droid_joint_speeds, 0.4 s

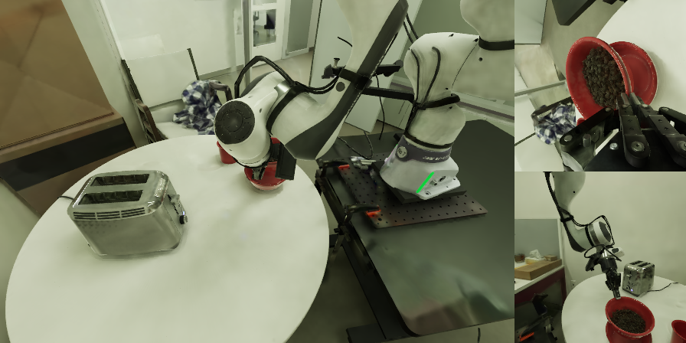R joints 30 22 -25 -132 -34 125 54, 433 -85 150, -28 -59 -76, 28 70 -65, 5. Camera 541 436 584, -12 -74 -66, -99 17 0

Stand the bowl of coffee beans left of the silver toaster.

[0.00, 0.00, 0.00, 0.00, 0.01, 0.00, 0.00, 1.00]
